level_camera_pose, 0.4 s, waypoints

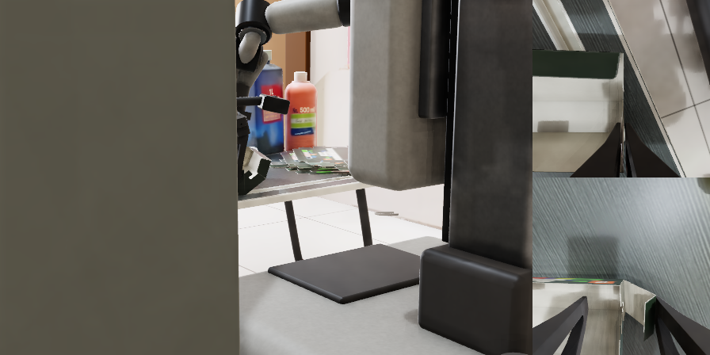R -85 209 1316, -22 97 -12, -21 7 98, 52. L -51 209 1160, 23 97 5, 21 1 -98, 3. Camera 247, 0 18 98, 100 0 0
R479552579478597488479507598052 L487552540523597505521501402003

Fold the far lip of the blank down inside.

R480551577481598491480505598046 L487552540523597506521501402000
